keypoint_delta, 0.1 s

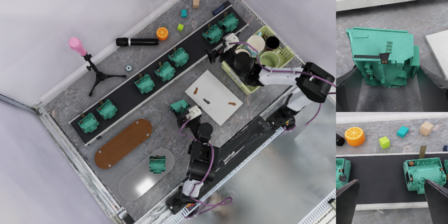R 203 1233 547, -57 15 81, 82 0 58, 82. L 66 1355 276, -49 20 85, 87 5 49, 65. Camera 1402, 0 98 19, 100 0 0

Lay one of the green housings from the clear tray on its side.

R509487503487475485487471501 L507500508484485494518492515
